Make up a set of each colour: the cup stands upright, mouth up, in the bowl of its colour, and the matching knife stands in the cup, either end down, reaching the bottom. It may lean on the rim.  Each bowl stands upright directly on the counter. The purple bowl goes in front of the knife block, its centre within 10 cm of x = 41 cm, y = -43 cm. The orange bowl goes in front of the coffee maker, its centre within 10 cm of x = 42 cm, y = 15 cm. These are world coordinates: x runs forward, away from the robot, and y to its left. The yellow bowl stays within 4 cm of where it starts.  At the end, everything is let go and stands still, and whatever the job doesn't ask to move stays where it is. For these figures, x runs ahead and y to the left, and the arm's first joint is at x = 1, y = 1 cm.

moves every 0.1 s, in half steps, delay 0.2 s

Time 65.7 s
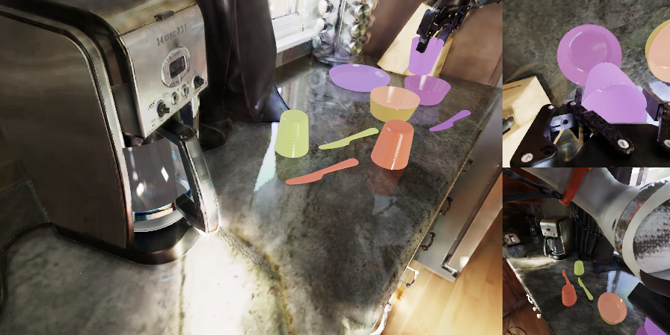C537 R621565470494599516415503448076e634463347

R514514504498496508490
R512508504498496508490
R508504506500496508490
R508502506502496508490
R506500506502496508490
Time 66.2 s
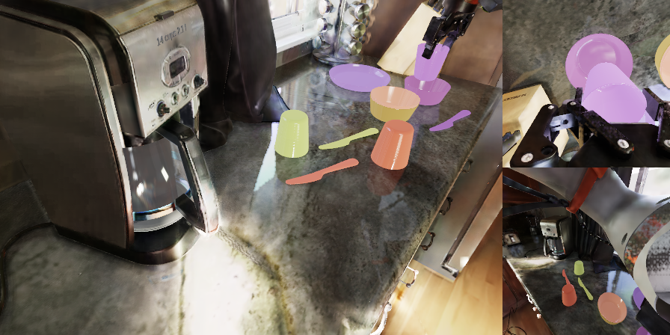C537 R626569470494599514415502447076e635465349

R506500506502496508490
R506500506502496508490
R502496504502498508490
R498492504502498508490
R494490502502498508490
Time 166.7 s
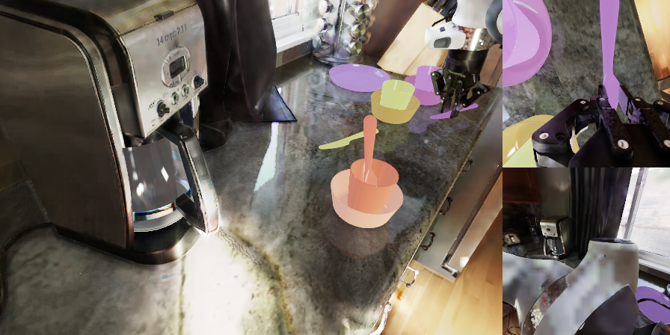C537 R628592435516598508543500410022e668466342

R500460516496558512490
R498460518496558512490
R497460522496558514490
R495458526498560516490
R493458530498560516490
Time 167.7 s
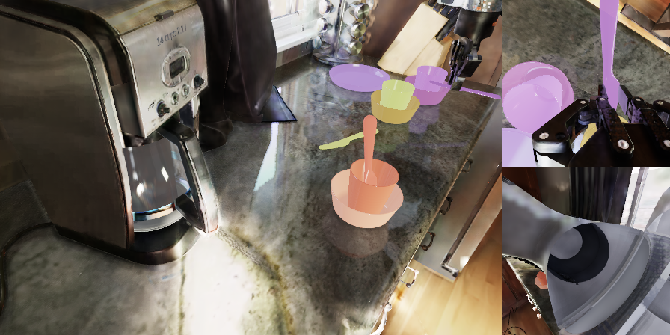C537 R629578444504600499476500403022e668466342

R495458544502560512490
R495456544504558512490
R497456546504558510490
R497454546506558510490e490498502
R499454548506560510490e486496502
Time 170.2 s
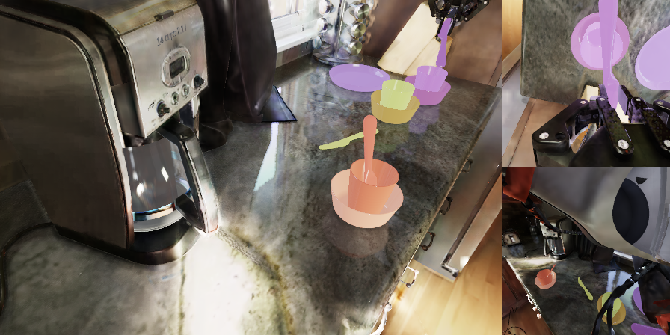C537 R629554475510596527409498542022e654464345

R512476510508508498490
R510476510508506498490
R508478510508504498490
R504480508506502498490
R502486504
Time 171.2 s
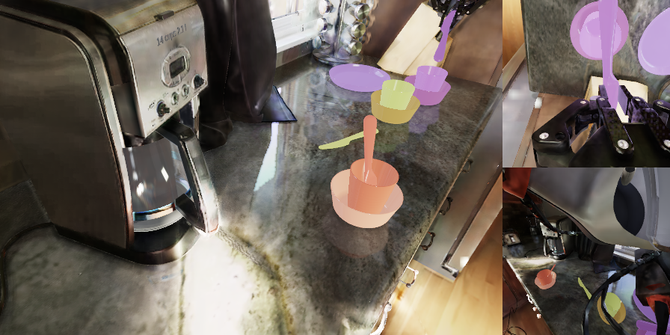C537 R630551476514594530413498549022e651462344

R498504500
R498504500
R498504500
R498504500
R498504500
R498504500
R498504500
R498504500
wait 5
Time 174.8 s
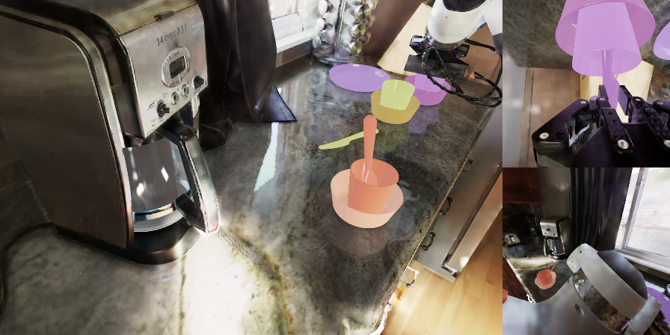C537 R629571477535558574411495546022e648464347

R512498502502504498524
R510498502502502498515
R508498500502502498505
R504498500
hold
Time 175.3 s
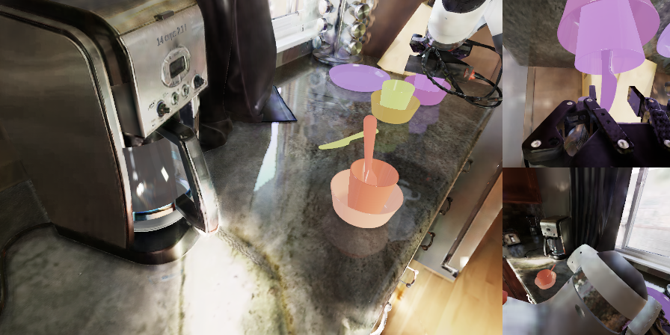C537 R630571477536557574412495547046e648464347

hold
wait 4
R494482482
R485464466
R479448451
R476432437
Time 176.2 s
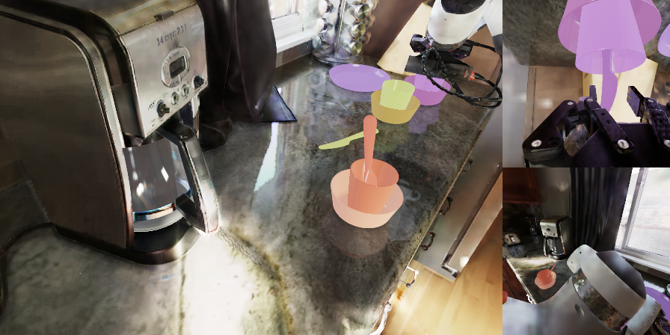C537 R629571477537556574412495547045e648464347

R476440435486506506523
R480452438472514513523
R470470439462516519520
R456484439459516523511
R442500433461514525500
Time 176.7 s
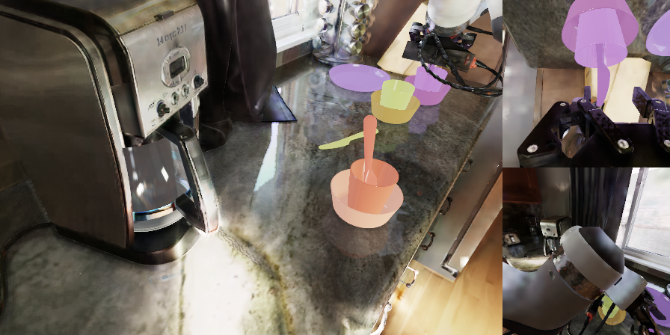C537 R624564469538564567415495553062e642459338

R436508432463514525500
R451508443470512517500
R451510443472512517500
R445514443474512517500
R443514443474512519500
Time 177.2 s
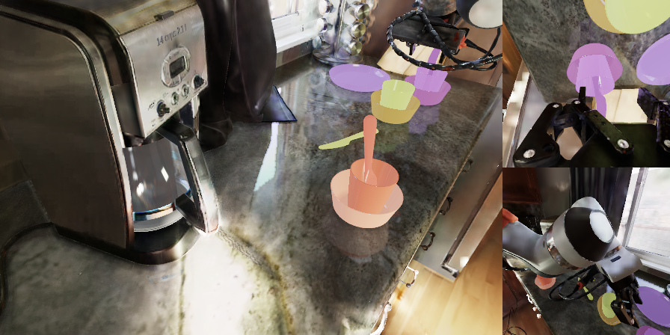C537 R614565458533582547422495562068e638457333

R437514442474512521500
R433516442475512523500
R431516444475512523500e506502506
R429520444475512523500e512504514
R427524444473514527500
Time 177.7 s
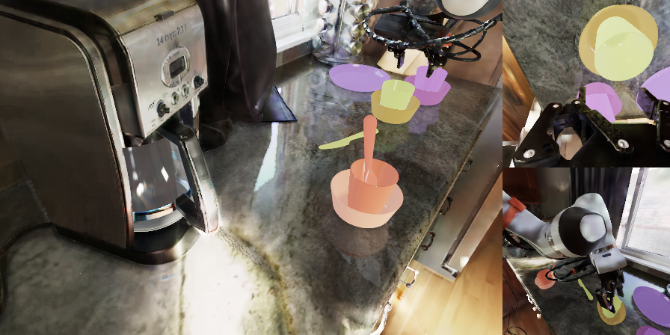C537 R604570447526592531428497570068e636457332

R431524450475514529500
R431526454473516531500
R435524458473516531500
R441522461475514531500
R453514477481510524500
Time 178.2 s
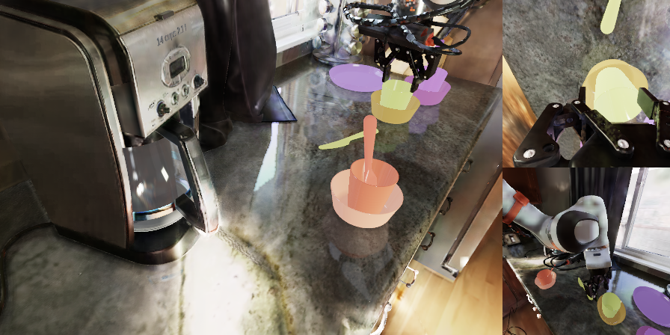C537 R591576434515598514436499577068e637457334

R460510483483510524500
R464506485483510524500
R464504485483510524500
R468502489485508522500e533512525
R470502491486506520500e533512525
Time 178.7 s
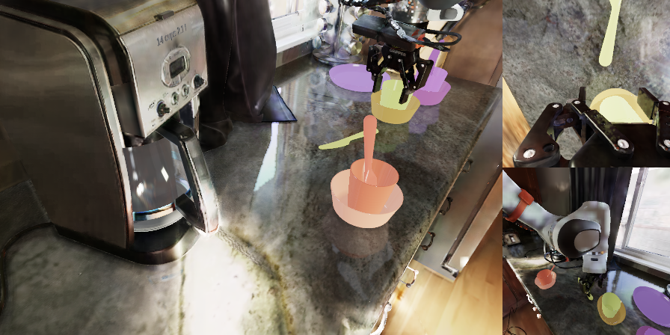C537 R584580428503600503442500582068e640459337

R474500493488504518500
R474500493485508524500
R474500493483512528500
R474500493479514533500
R478500497485510526500
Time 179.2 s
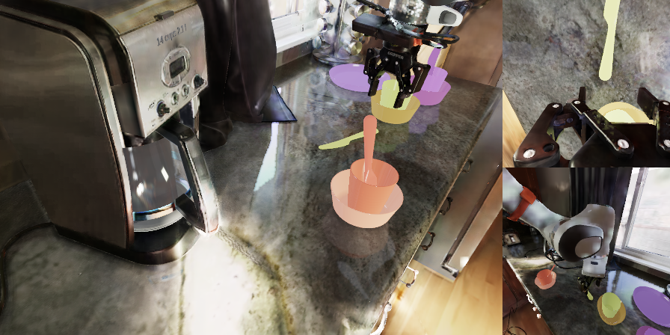C537 R581581425495600496446500584068e644460340

R482498500488506520500
R482494502492502514500
R484492504496500512500
R484490506496500510500
R488490506498500508500
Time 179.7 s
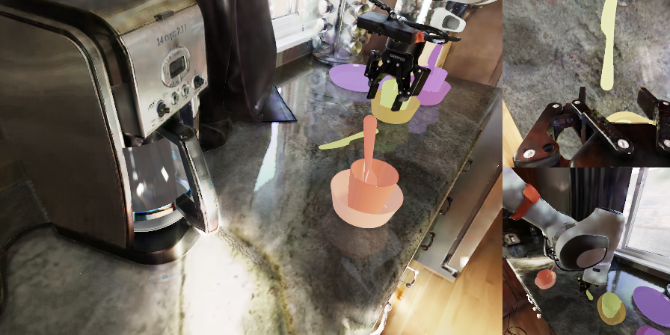C537 R579582424485598490450501587068e648461343

R492492506498500508500
R496496504
hold
hold
hold
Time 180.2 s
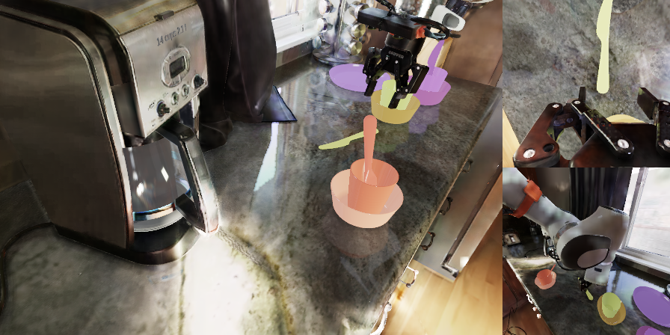C537 R578581425481598489450500587068e649462343

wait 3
R494530496
R490558492
R484586488
R486580492
R488574494
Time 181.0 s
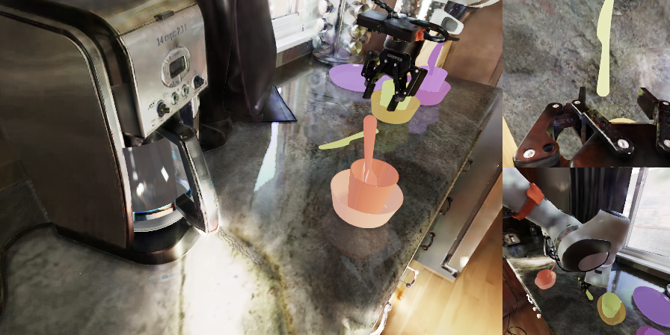C537 R577584424480597488450500586068e650463345

R490564500
R494552504504504496500
R494542504504504496500
R496530504506504496500
R498522508506504496500
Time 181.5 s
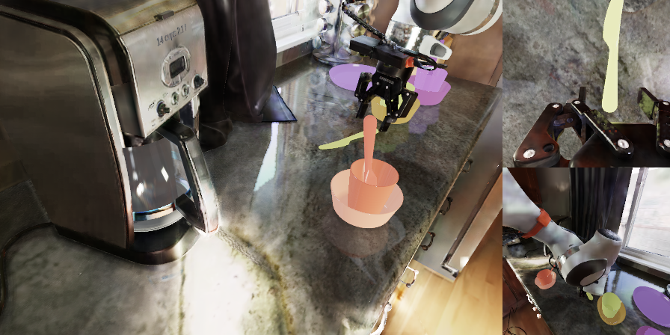C537 R575595422480597486449501586068e651467352

R500516508506504496500
R502514508506504496500
R502512510506504496500
R502510510506504496500
R502510510506504496460
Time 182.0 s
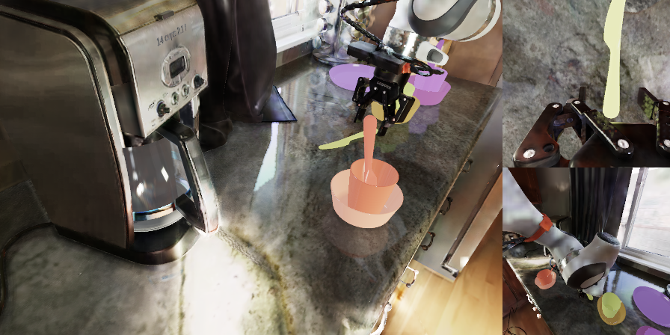C537 R574597422479597486449502586068e651469354

R502510510506504496460
R502508506506502496460
R500506502504502498460
R500504500502500498460
R502502500500500498465
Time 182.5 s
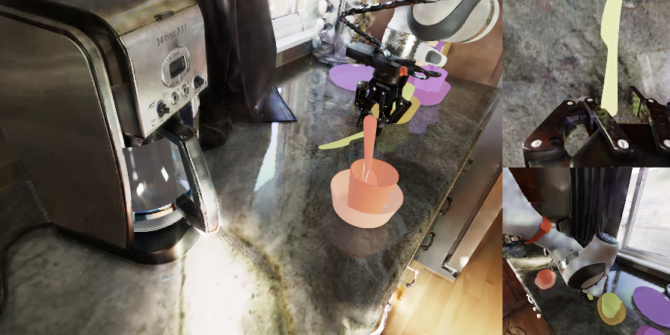C537 R574598423481597488450500587040e651469354

R502500500500500498475
R502498500500500500481
R502498500500500500481
R502498500500500500481
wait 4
R504476500
R504454500
R512414508506504490490
R524378511510508480490
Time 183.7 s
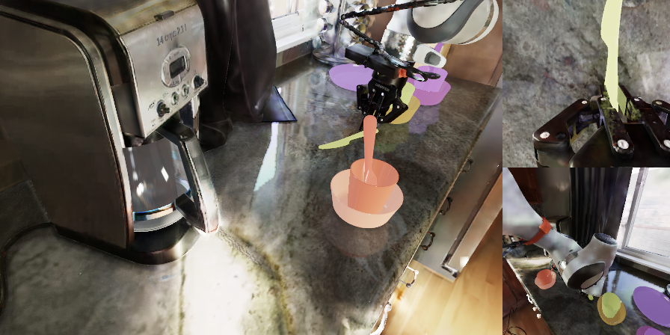C537 R574598423481598489451500587020e650468353

R545362523511510472490
R561356529513510466490e429438386
R575366536513512464490
R583376540511512466490
R587386546509514470490
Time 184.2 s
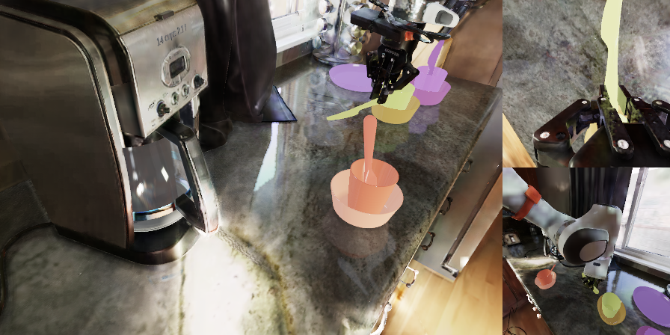C537 R580578429491600498455498589020e645461341

R587392548507514472490
R587396550507514470490
R591400556507514466490
R581416550509516462490
R567430544511516460490
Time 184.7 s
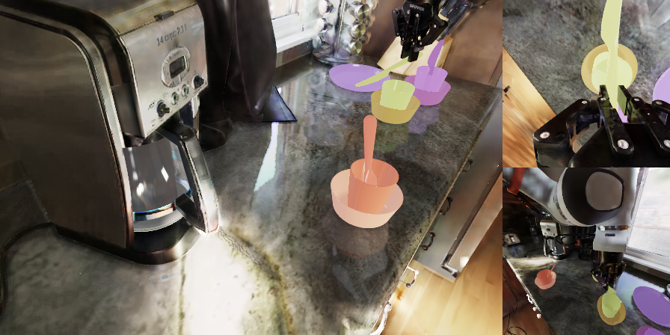C537 R597558441512599507462498592020e637457332

R531460525505512474490
R504482510500506488490e525512533
R494496502
R492500500
R490500498494500502490
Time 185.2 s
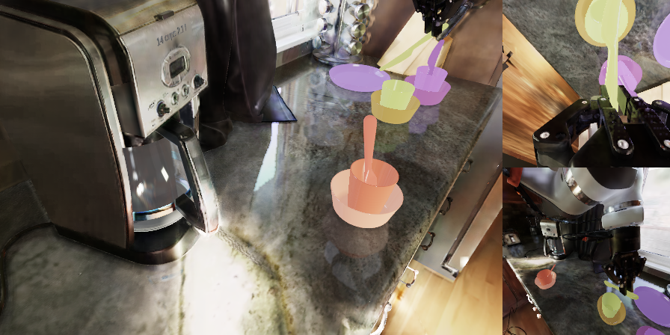C537 R608547448533594513469498595020e638457334

R488498496
R488498496
R492498498
R496500500
hold
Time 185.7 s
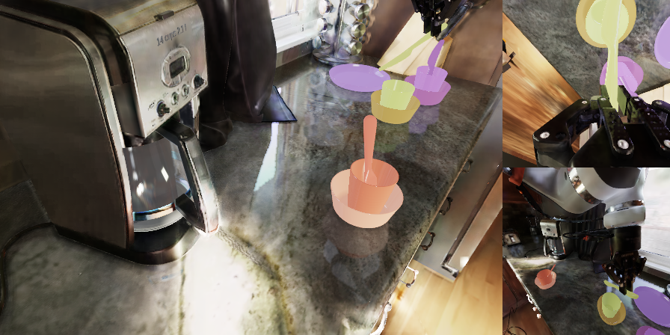C537 R607547447532594511469500595020e640458336

hold
hold
hold
hold
R514488502506500484490
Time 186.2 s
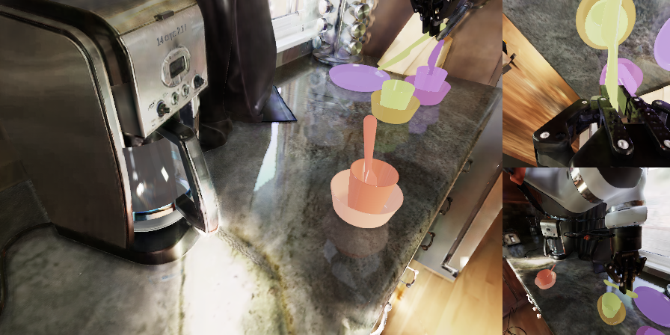C537 R607548448531594510469500595020e641459337

R526478505511502470490
R532476507515502460490
R530476509515500456490
R528488509515500454490
R524496511515500454490
R498530504513500460490
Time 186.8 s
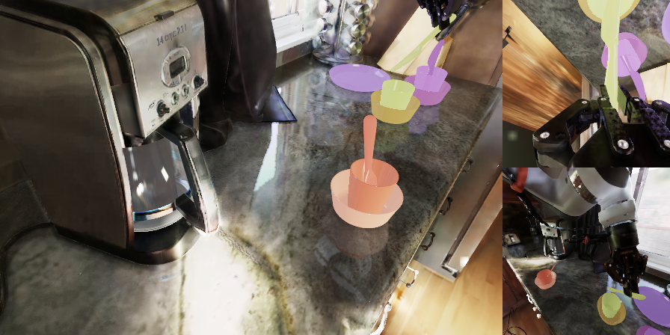C537 R612543448552584517470500595019e639459338

R472558497511500464490
R470556495505500476490
R462568493505500478490
R464572493505500476490
R470560495503500478490
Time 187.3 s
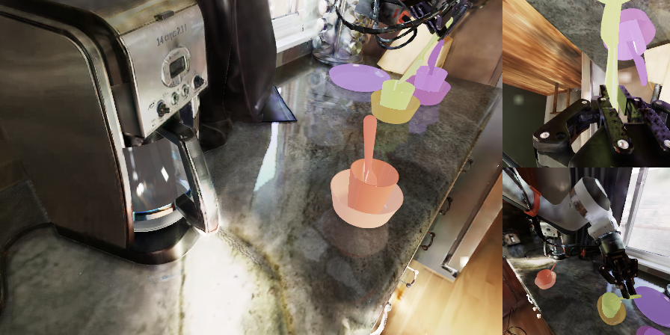C537 R612547448570567523470499595019e638463346

R472562497502500486490
R480558500500500492490
R488548504e495532540
R492540504e497528534
R494532504
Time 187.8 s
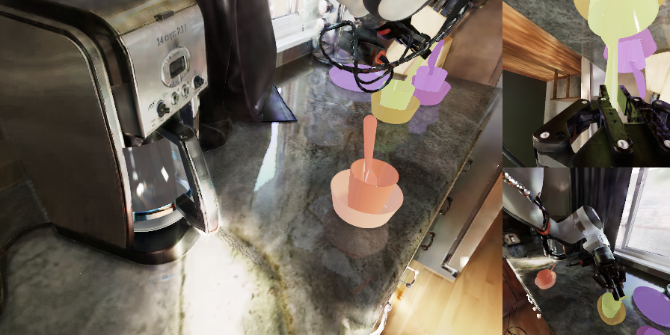C537 R606560446578557526469499595019e635470357

R492524500
R492514500
R492504500
R494500500498500498526
R496498500498500498526
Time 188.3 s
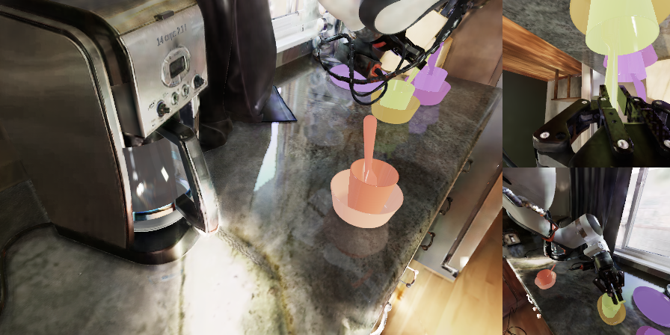C537 R605565447578557525470499595019e635474361

R496498500498500498526
R496500500498498498517
R498500500498498498507
hold
hold
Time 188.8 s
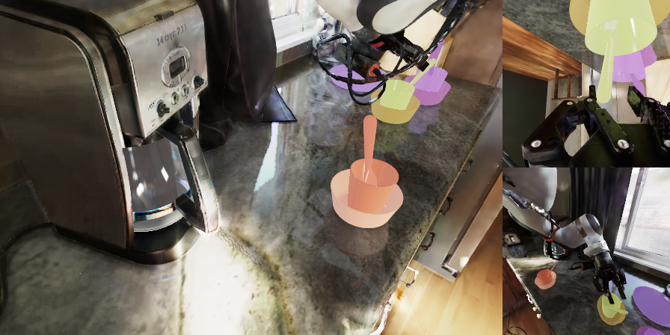C537 R605565446578557525470499595046e635474362

hold
hold
hold
hold
hold
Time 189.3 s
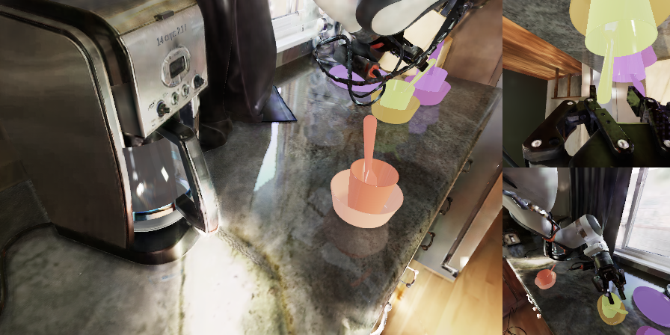C537 R605565447579556525470499595045e634474362

R482480492
R464464487
R450448481
R441440475
R437410470498502502540
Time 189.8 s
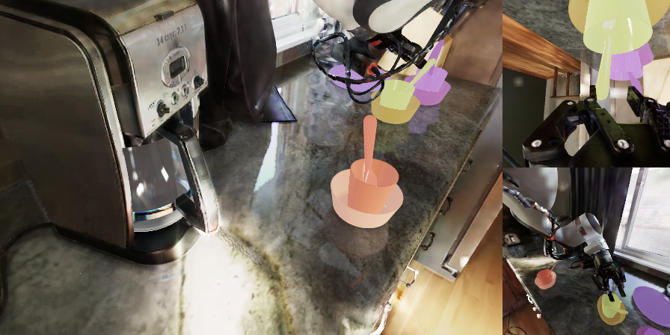C537 R602563447579556526469500595045e633474361

R437384468498504504540
R455406473498504504540
R475440479498504504531
R494476484498504504521
R502496488496504502512
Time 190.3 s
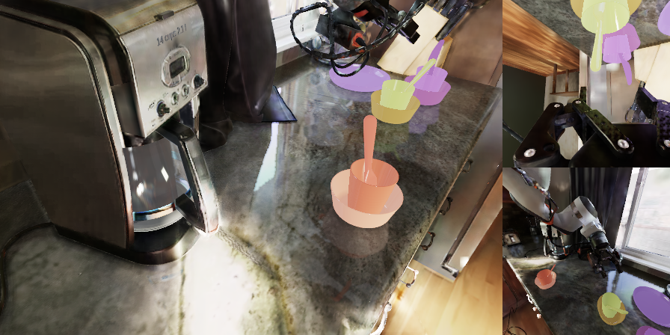C537 R591547444579555527468499595071e628473359

R504502490
R504502490
R502502492
R502500494
hold
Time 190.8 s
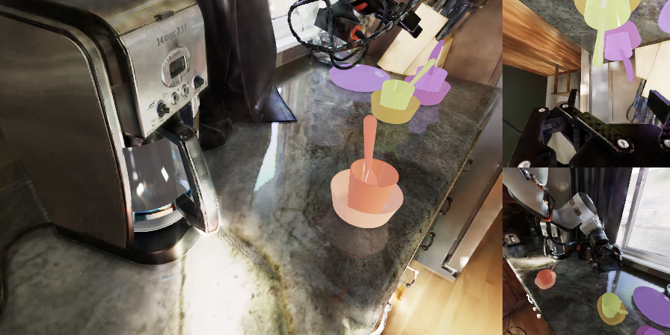C537 R591545443579556526469500595088e627472358

hold
hold
hold
hold
hold
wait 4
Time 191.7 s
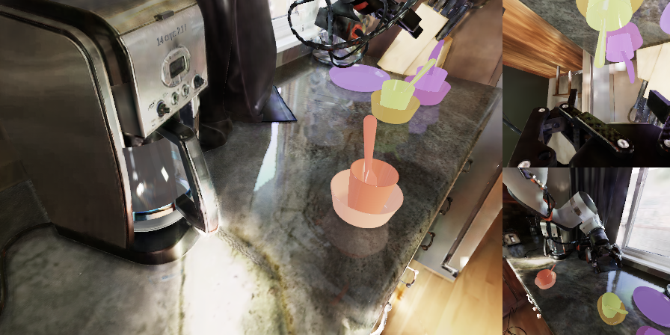C537 R591545442579556525470500595088e628472358

hold
hold
hold
hold
hold
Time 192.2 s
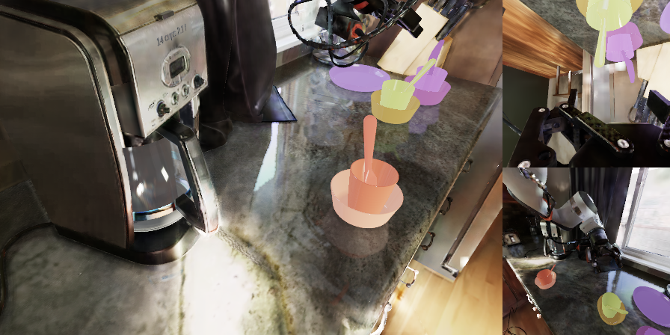C537 R591545442579556525470500595088e628472358

hold
hold
hold
hold
hold
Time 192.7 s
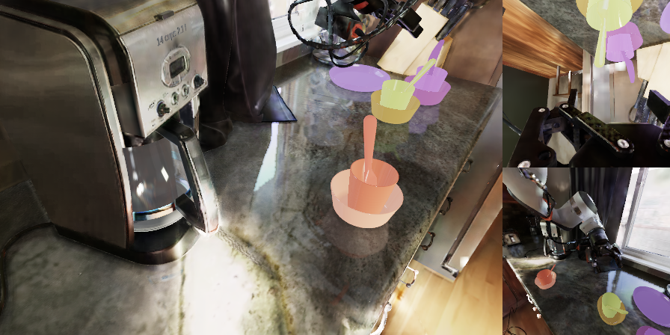C537 R591545442579556525470500595088e628472358

done
